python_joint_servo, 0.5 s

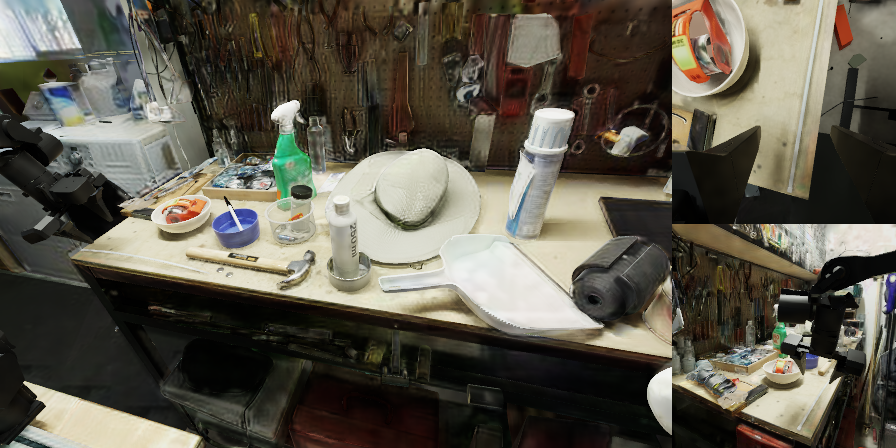R joints 24 97 85 -74 21 108, 320 77 83, 22 -29 -93, -97 -13 -19, 64. Camera -101 -617 452, 79 26 -56, 27 -96 -8
arm.servo_j([0.423, 1.689, 1.490, -1.283, 0.366, 1.878])
arm.gripper.move(0.064)

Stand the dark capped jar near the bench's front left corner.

arm.servo_j([0.424, 1.670, 1.490, -1.280, 0.373, 1.858])
arm.gripper.move(0.066)
